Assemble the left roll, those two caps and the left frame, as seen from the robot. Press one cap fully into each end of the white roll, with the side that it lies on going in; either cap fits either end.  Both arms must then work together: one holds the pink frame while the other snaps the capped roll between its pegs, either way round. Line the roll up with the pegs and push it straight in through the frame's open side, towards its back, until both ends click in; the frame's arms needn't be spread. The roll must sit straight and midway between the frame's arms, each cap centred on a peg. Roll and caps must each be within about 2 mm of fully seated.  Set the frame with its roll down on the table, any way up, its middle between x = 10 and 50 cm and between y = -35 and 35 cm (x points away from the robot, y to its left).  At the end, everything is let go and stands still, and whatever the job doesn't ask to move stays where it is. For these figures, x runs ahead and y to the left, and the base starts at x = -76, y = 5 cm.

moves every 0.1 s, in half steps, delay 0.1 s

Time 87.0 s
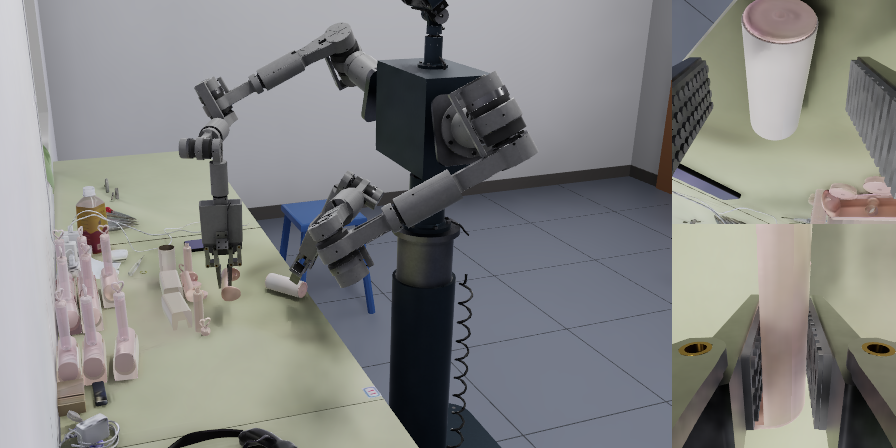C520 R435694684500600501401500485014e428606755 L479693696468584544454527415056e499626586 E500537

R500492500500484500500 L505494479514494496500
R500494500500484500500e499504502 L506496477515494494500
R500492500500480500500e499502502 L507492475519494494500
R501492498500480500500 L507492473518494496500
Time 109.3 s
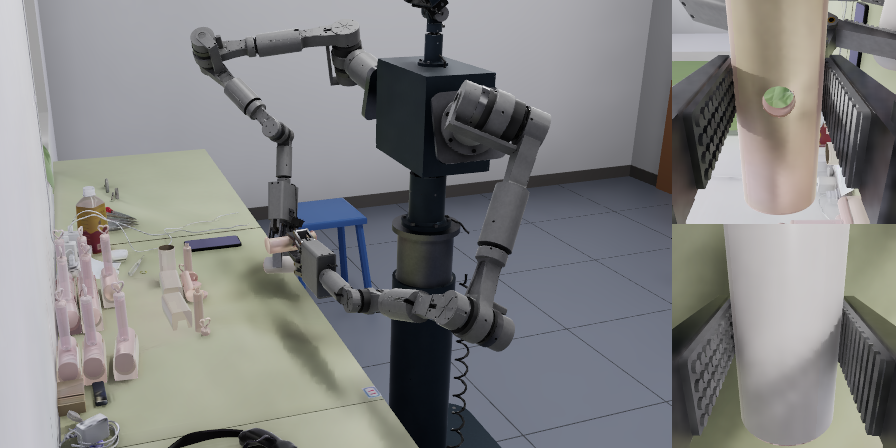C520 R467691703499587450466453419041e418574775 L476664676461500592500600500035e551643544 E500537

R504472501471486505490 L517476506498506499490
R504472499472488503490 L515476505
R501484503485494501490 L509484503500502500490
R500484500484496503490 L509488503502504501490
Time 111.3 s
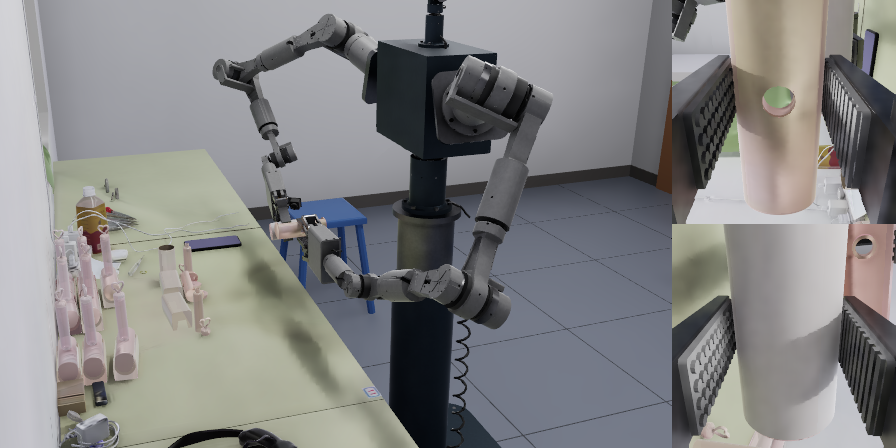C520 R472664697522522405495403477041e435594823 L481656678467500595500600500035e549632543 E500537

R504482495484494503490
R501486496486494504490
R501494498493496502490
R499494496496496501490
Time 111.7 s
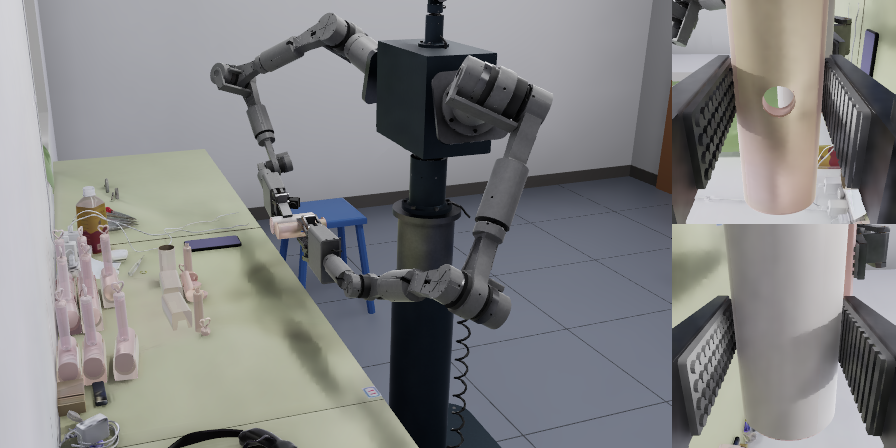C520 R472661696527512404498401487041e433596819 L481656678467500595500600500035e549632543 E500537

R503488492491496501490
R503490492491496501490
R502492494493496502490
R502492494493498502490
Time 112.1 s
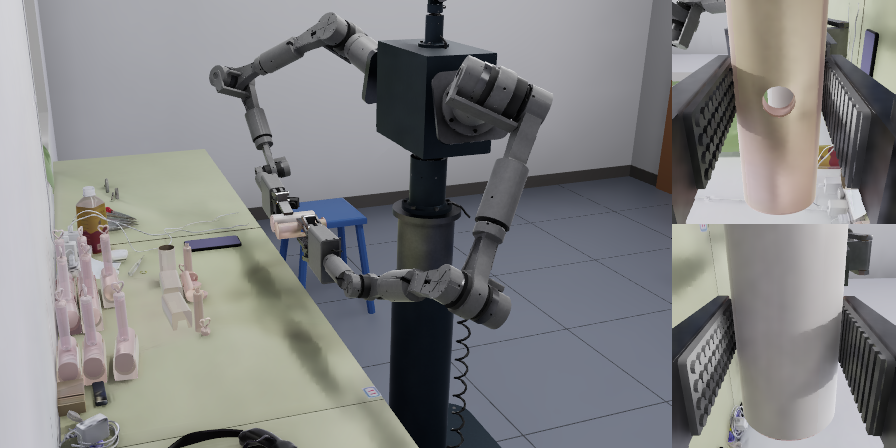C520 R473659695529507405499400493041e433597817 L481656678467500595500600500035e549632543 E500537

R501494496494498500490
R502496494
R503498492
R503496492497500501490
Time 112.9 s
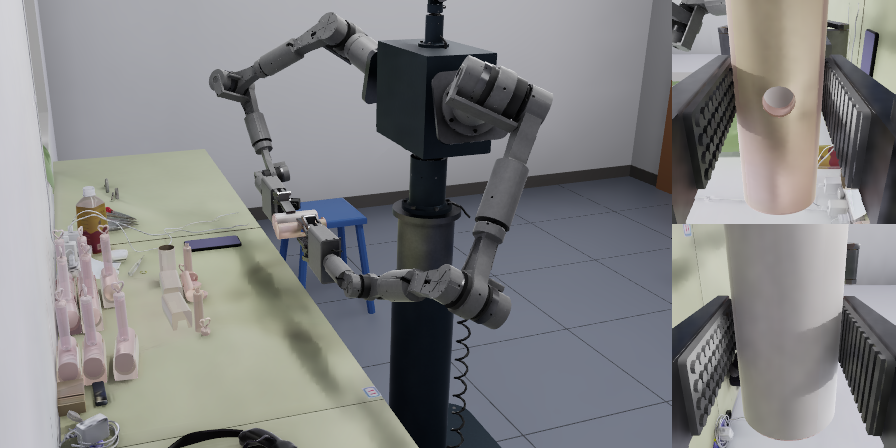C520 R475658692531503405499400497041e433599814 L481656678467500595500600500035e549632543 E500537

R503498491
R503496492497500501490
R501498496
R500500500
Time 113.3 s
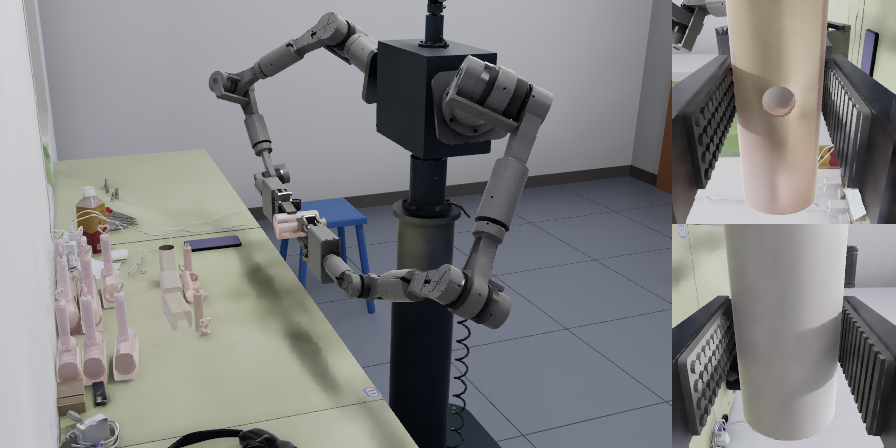C520 R475657691532502405499400498041e433600813 L481656678467500595500600500035e549632543 E500537

R498498499
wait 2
R499498497
R498498493
R497498490
R497498490
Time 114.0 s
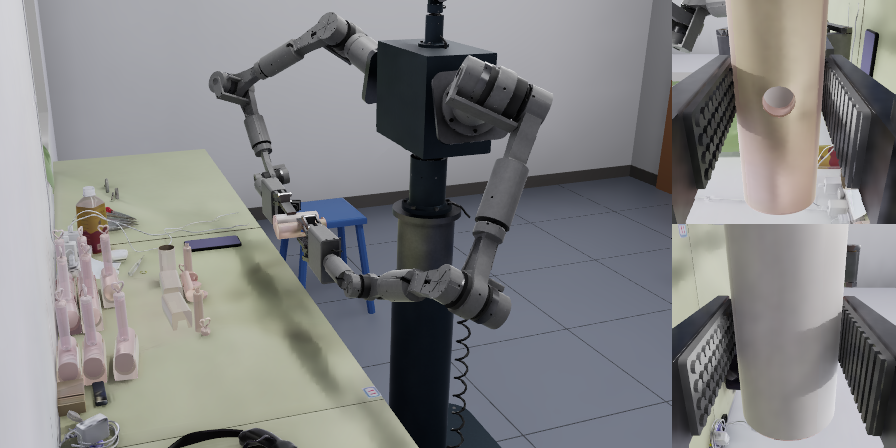C520 R475657690532502405500400498041e433601813 L481656678467500595500600500035e549632543 E500537

R497496490
R497496490
R498498493
hold
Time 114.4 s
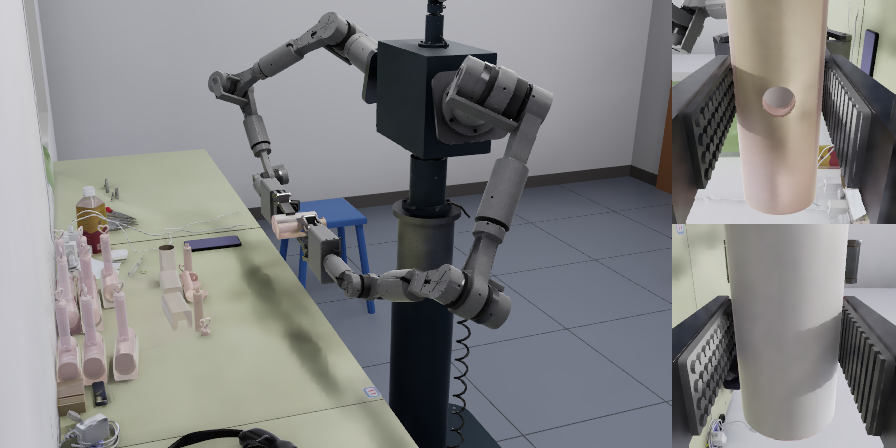C520 R474657688532502405500400499041e432601812 L481656678467500595500600500035e549632543 E500537

hold
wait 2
R501496498
R499494496
R500496494
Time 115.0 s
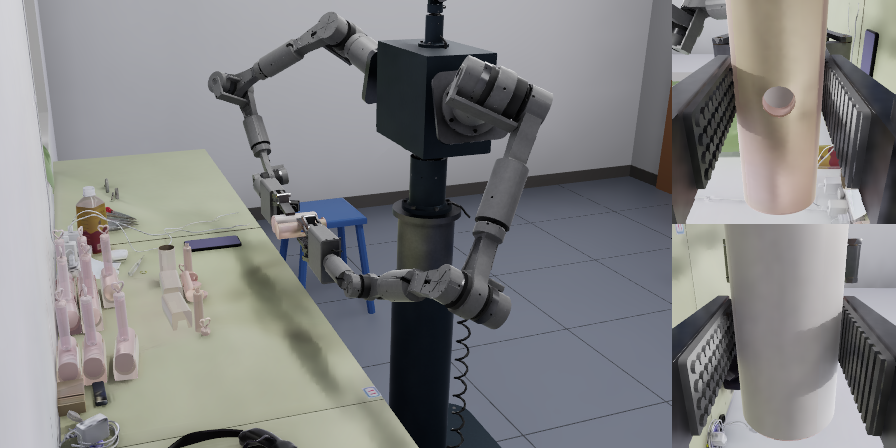C520 R474657688532502405500400498041e432601811 L481656678467500595500600500035e549632543 E500537

R503498492
R503498491
R503498491
R503500492
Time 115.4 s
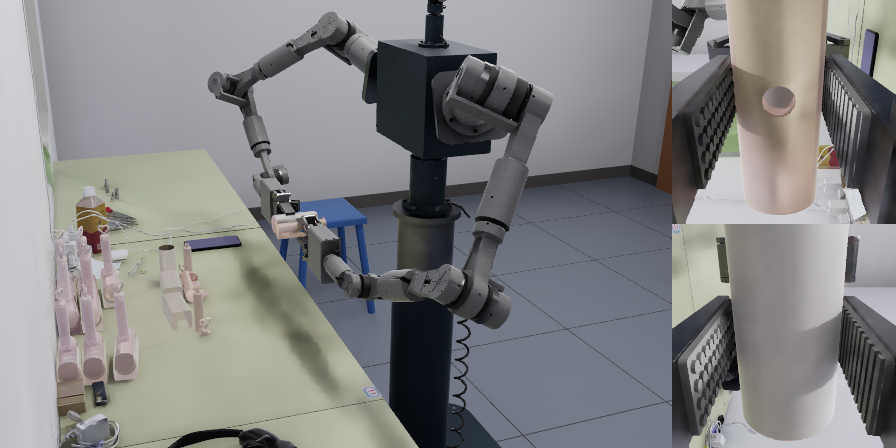C520 R475656686532501405500400498041e432601811 L481656678467500595500600500035e549632543 E500537

R503500492
R503498492
R501498496
hold
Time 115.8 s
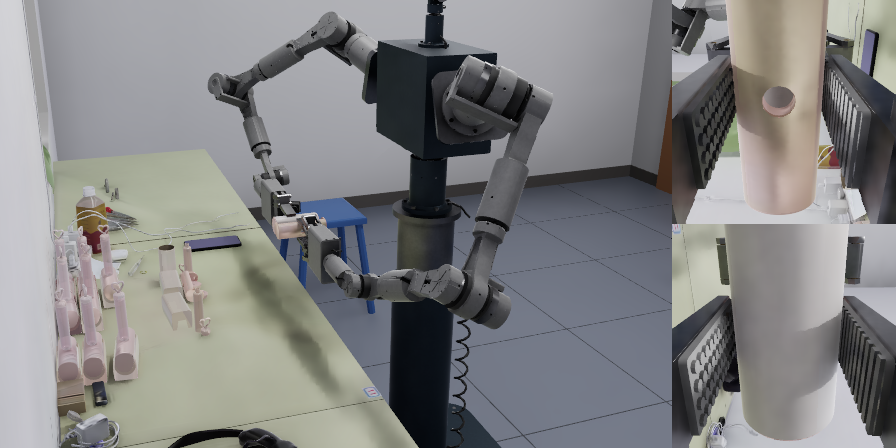C520 R475657685532502405500400498041e432602810 L481656678467500595500600500035e549632543 E500537

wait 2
R502500494
R504500489
R506498489
R505498491
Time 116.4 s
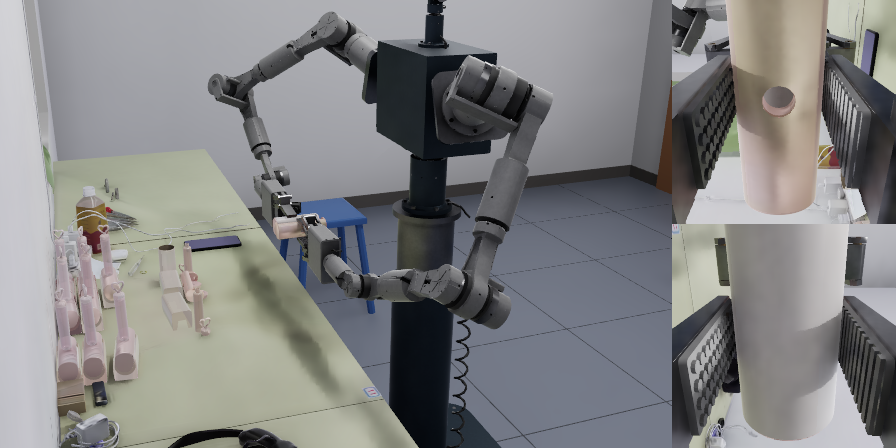C520 R476657683532502405500400498041e432603809 L481656678467500595500600500035e549632543 E500537

R503498491
R503498491
R503498492
R503500492
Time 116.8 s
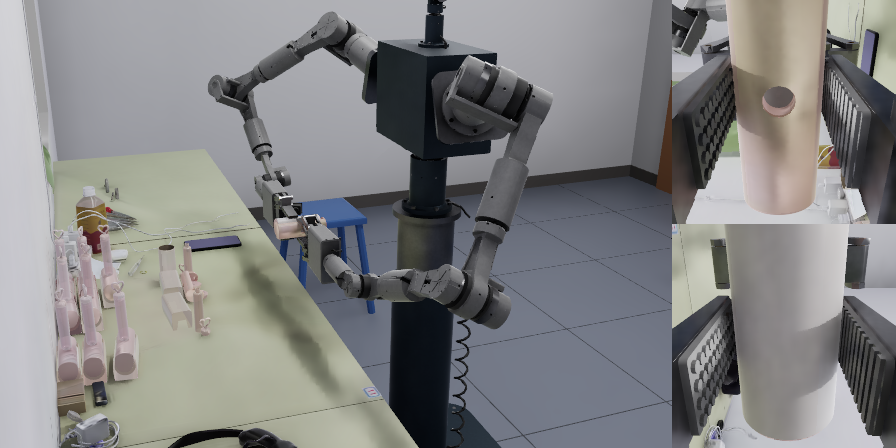C520 R476657681532502405500400498041e432604808 L481656678467500594500600500035e549632543 E500537

R503498491
R502498494
R502500494
R503500492
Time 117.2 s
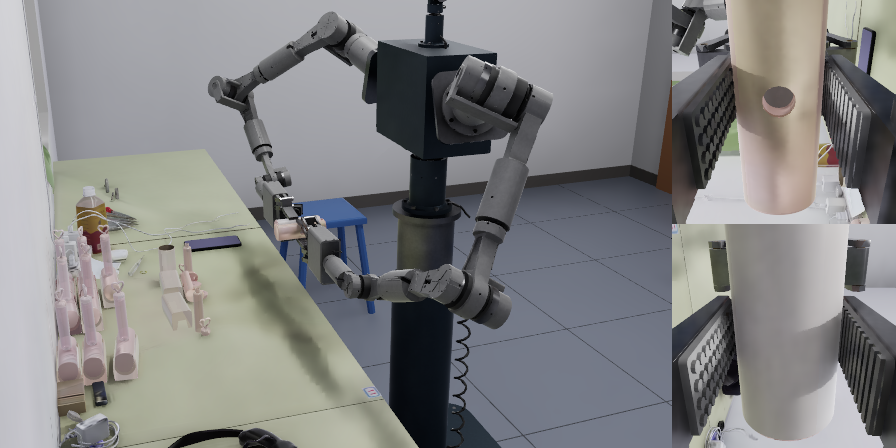C520 R477657680532502405500400498041e433604807 L481657678467501594500600499035e549632543 E500537

R505498491
R506496489
R504496489
R502498494
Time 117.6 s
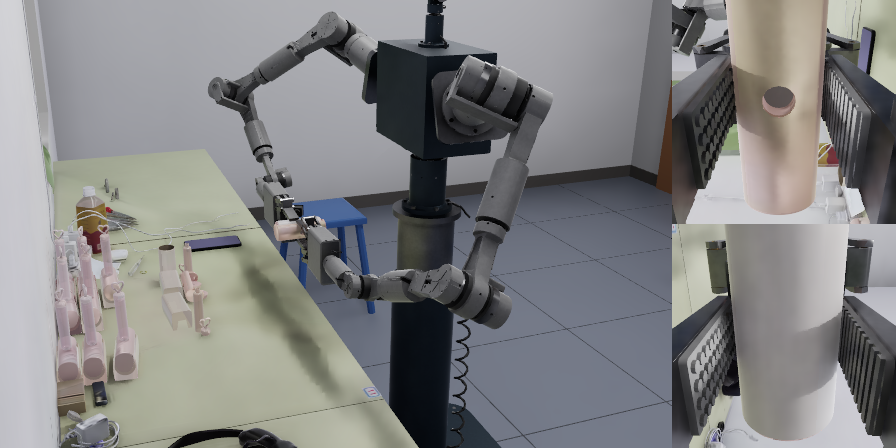C520 R477657679532502405500400498041e433605807 L481657677467501594500600499035e549632542 E500537

R501496496
R501496498
hold
R503496499
R503496499
hold
R501498498
hold
R501496498
R503496499
R503498499
R501496498
R501496498
hold
R502498501
R501498503
R499496502500500500520
R499498502500500500520
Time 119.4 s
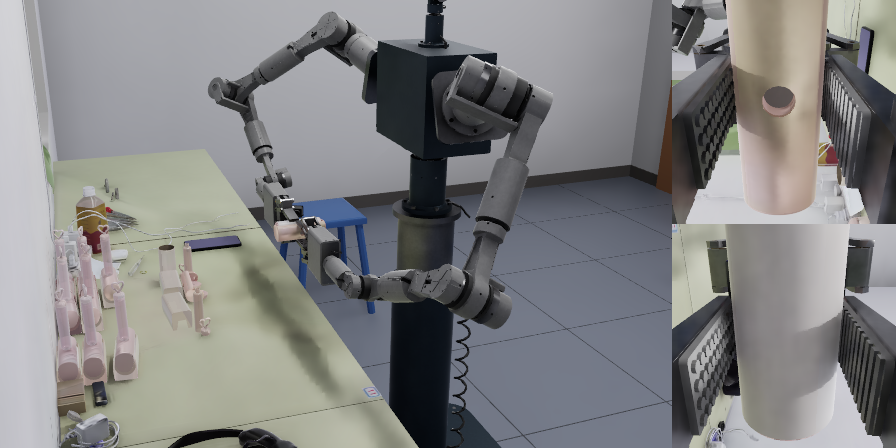C520 R477657679532502405500400498042e433605807 L481657677467501594500600499035e549632542 E500537

R496498513500500500517
R492500523500500500506
R491500527
R491500527
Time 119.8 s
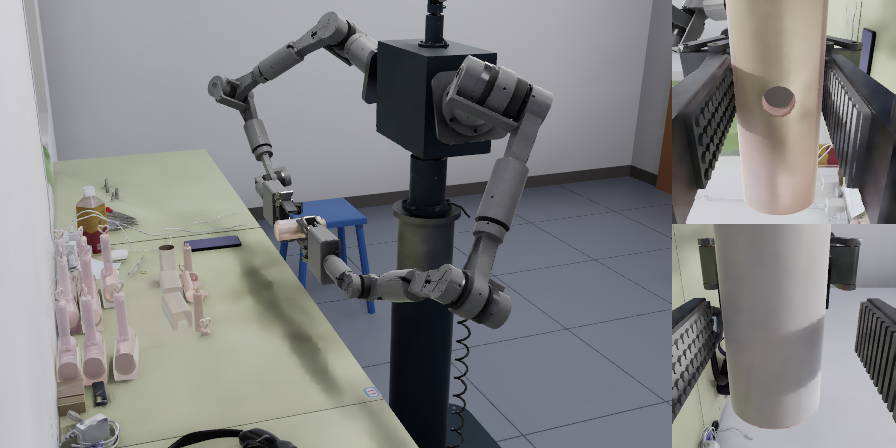C520 R476655681532501405500400499059e432604808 L481657678467501594500600499035e549632543 E500537

R491500527
R492502518
R492502518 L494510498496500499490
R492500525 L486520497491500497490
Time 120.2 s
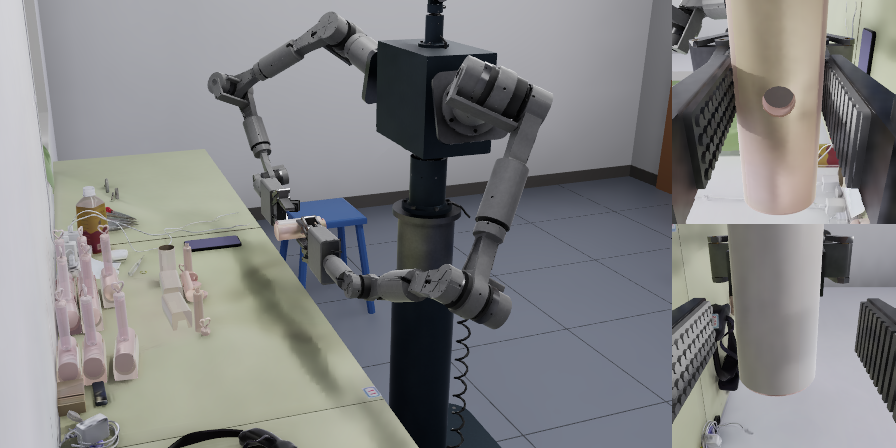C520 R475655686532501405500400499059e432601811 L481657678467501594500600499035e548631543 E500537

R490500528 L484522497489500496490
R491500527 L485522495489500496490
R491500527 L484520497489500496490
R494502519 L490512499492500497490
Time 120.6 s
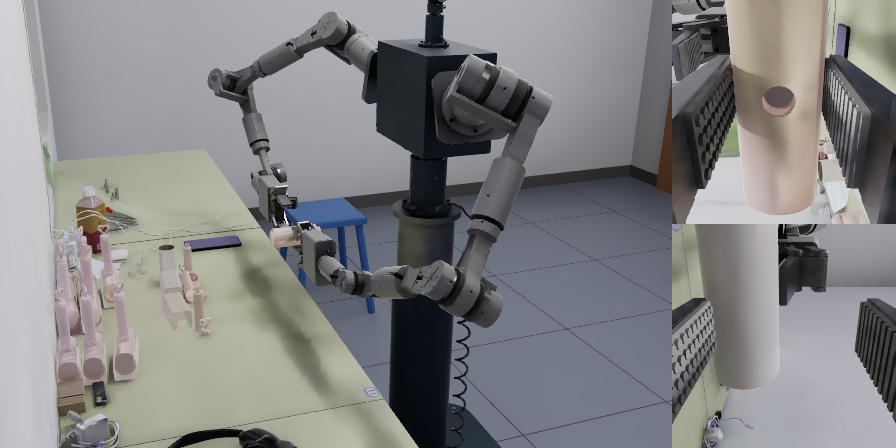C520 R473655691532500405500400500059e432599813 L478662677467510594503599490035e545630542 E500537

R494502519 L490514499492500497490
R492500525 L487520496489500496490
R491500527 L485520495488500498490
R491500527 L484520497488500498490
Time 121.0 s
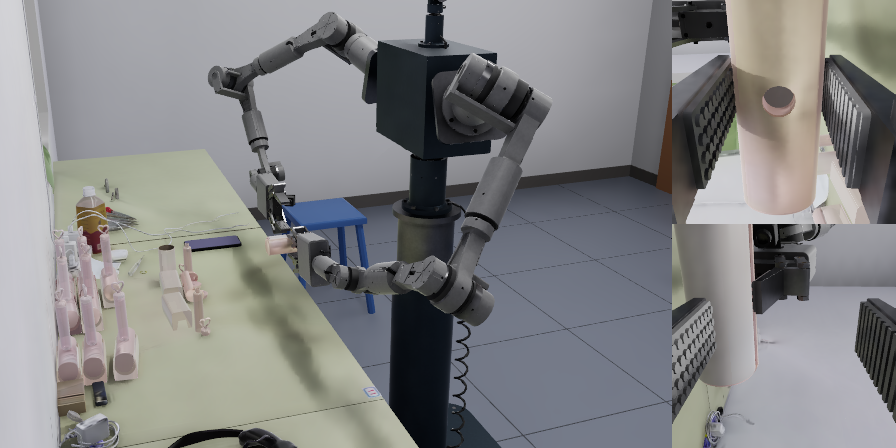C520 R471655696532501405500400499059e432597816 L475666677468518593505598483035e541628542 E500537

R491500527 L486522497487500495490
R494502519 L490514499491500497490
R497502508 L490512499492500497490
L487520496491500497490
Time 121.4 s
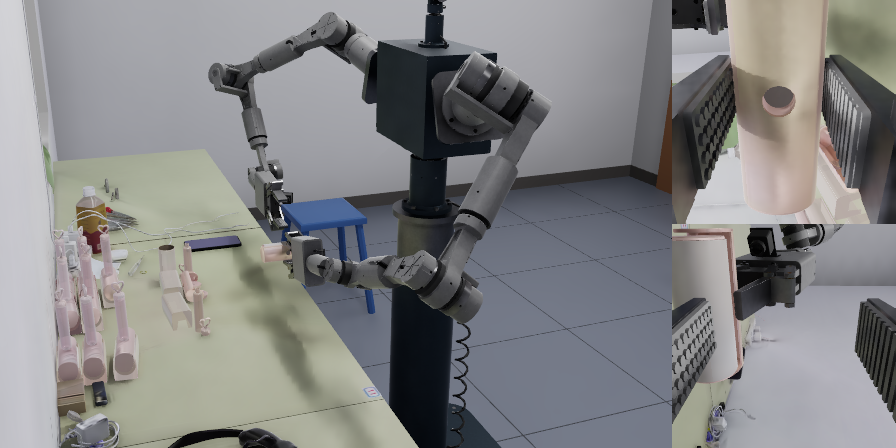C520 R470655700532501405500400499059e432595818 L473670676468526591508596475035e536625541 E500537

L485522495489500496490
L484522497487500496490
L484520497489500496490
L490512499492500497490
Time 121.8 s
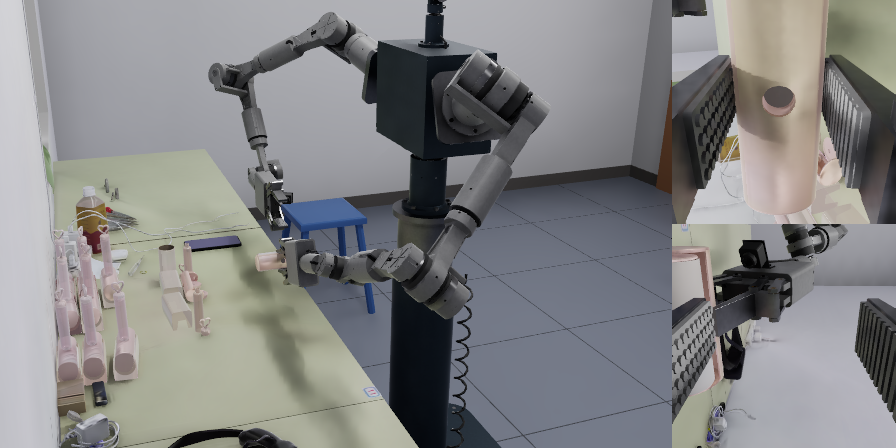C520 R470656700532501405500400499059e432595818 L470675675469535588511594467035e531622542 E500537

L490514499492500497490
L486520497489500496490
L484522497489502496490
L484520497488502498490
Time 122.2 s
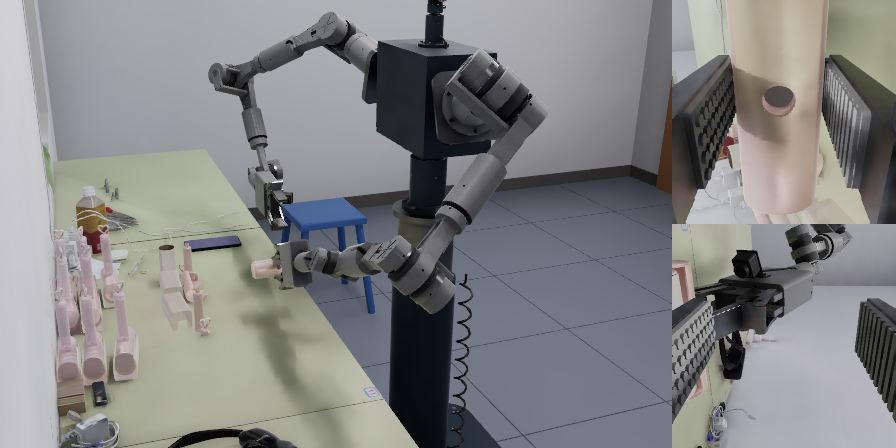C520 R470656700532501405500400499059e432595818 L467680674470543585514591460035e526619543 E500537

L483522494486500497490
L491512497492500497490
L490512499492500497490
L486520497489500496490
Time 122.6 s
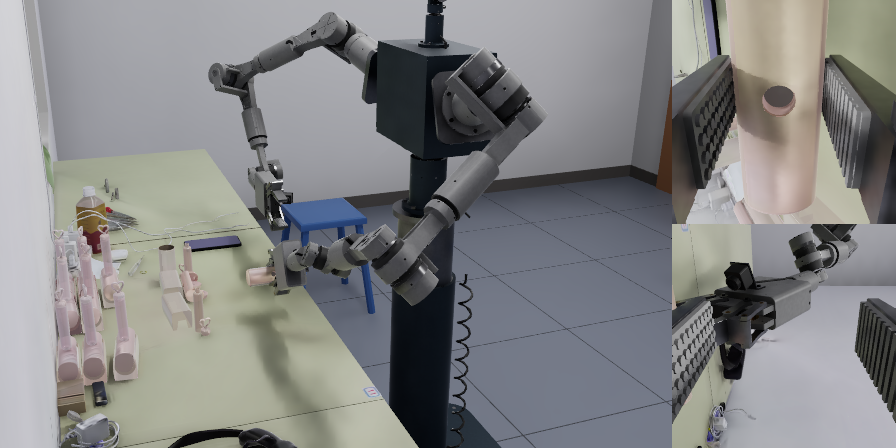C520 R470656700532501405500400499059e432595818 L464684673471550582516587453035e519615545 E500537

L484522497489500496490
L484522497489500496490
L484522497487500495490
L490512499492500499490
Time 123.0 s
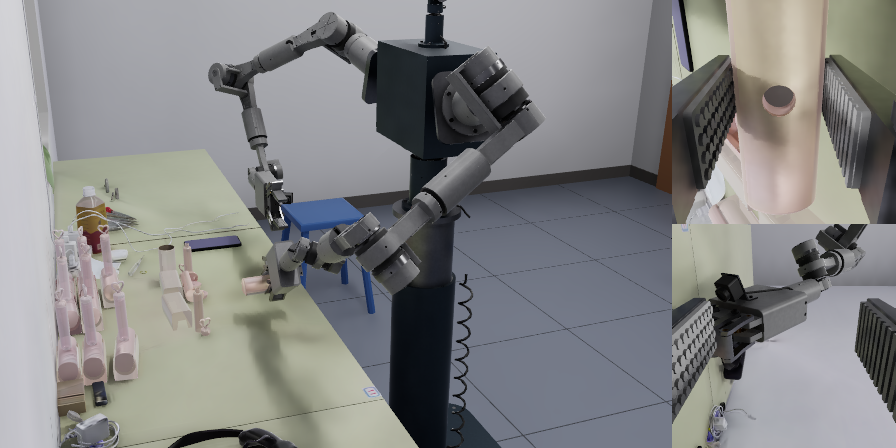C520 R470656700532501405500400499059e432595818 L461689673473558577519582445035e513611548 E500537

L490510499494502500490
L490518499491500497490e469476517
L486518497491500497490
L489516496492502497490
